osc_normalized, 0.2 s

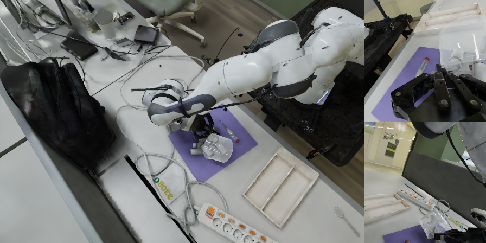R 465 -126 72, -44 78 -44, 89 33 -31, 4. Camera 835 95 983, -29 -35 -89, -75 66 -1

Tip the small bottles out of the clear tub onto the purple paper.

[-0.011, 0.042, -0.002, 0.031, 0.007, 0.001, 0.99]
